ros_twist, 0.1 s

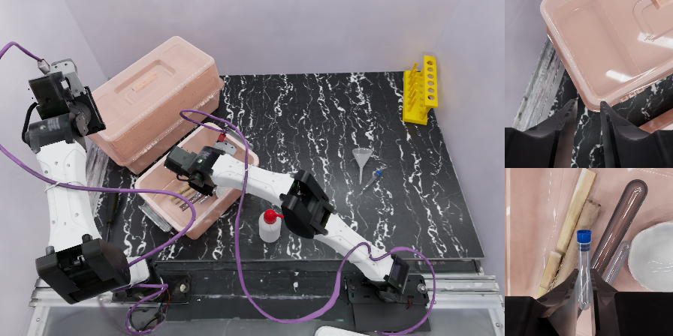R 291 188 43, 50 5 -86, -43 -85 -30, 10. L 336 426 297, 76 27 -59, 34 -94 1, 26. Camera -176 11 941, 50 3 -86, 1 -100 -3

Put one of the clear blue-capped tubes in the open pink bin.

right_twist: {linear: {x: -0.003, y: -0.004, z: -0.011}, angular: {x: -0.02, y: -0.02, z: 0.00}}
right_gripper: {position: 0.024}
left_twist: {linear: {x: 0.000, y: 0.000, z: 0.000}, angular: {x: 0.00, y: 0.00, z: 0.00}}
left_gripper: {position: 0.026}
